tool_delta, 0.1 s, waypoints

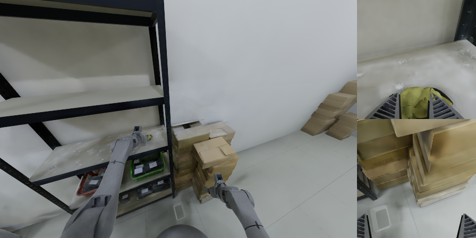R 249 854 378, 0 88 48, 100 0 -1, 119. L -294 607 686, -2 57 82, 100 1 2, 36. Base. Camera 636, 0 53 85, 100 0 0

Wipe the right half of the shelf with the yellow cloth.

R500500500500500500499 L502505502499498500501 B500500499
